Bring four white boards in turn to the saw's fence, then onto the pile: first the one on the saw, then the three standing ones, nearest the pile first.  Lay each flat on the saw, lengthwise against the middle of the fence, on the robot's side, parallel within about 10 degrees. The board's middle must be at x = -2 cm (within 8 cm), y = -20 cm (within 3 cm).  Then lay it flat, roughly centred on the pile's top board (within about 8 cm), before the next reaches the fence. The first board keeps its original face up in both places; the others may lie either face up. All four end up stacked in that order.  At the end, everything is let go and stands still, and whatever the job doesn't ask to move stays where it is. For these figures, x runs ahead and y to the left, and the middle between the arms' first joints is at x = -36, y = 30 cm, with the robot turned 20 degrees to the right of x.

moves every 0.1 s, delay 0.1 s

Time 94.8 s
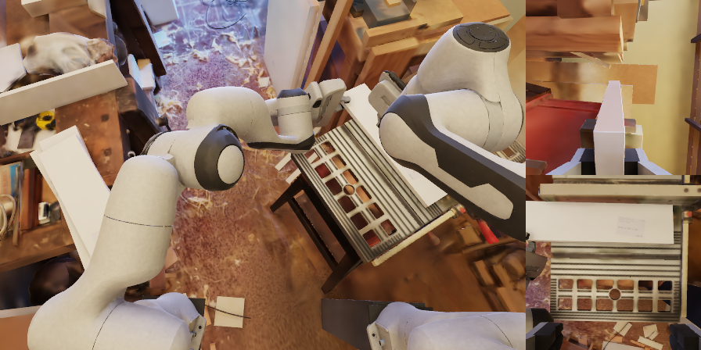C568 R572651333501600500552499415077e591560221 L568711401596513525511401507016e465635314

L502498501501499499484
L502498501501499499484
L500494500499499500490
L497491498498500500490
L491482496497500499490
L485474494495501499490
L477465493496503497490
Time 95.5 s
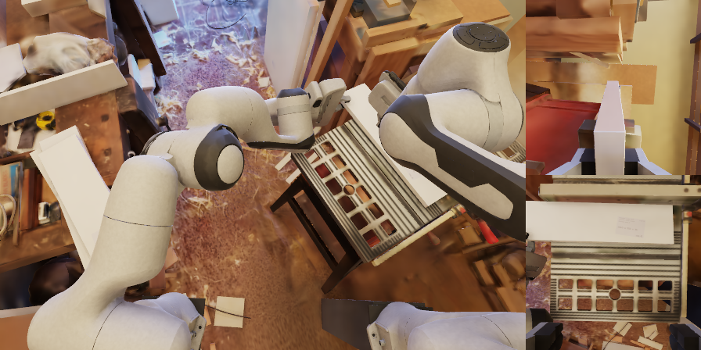C568 R572651333501600500552499415077e591560221 L568710401596512525511401507015e465634314

L471458490496504495490
L471456488496505494490
L473458486496506493490
L480468485496506495490
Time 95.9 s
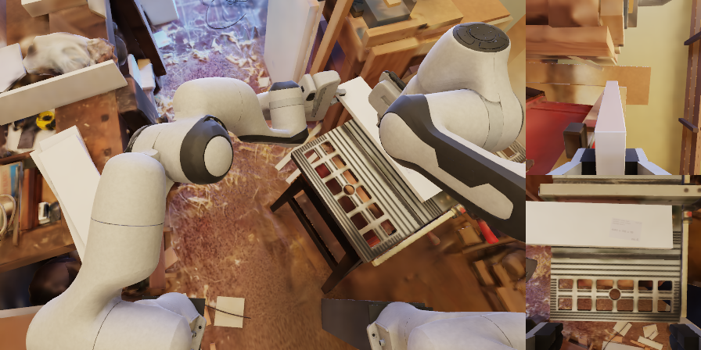C568 R572651333501600500552499415077e591560221 L562703402596510524509401506015e460628314

L487477484495505496490
L493484485495504497490
L496487485495504497490
L497487487495503497490
